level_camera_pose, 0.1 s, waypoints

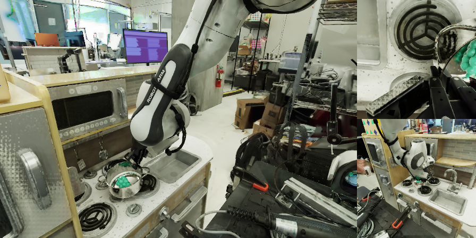R -148 432 588, -24 96 14, -50 -1 -86, 5. Camera 529, 1 37 93, 100 -3 0
R463608397476596514450499414005

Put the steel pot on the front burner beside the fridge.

R461606382481596519431500427000
